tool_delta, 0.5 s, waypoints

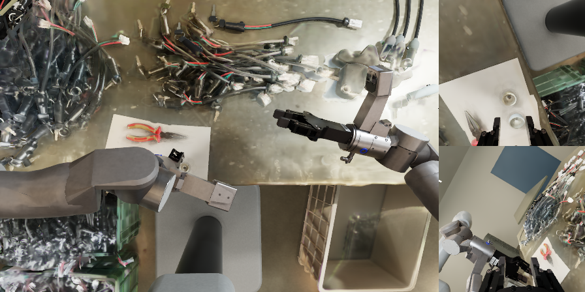R 119 524 76, -97 -12 22, 0 87 50, 36. L -112 640 -28, 0 100 -1, -37 -1 -93, 36. Camera 699, -1 100 4, 100 1 0

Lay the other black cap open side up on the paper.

R500500500500500500501 L414502433502499500501
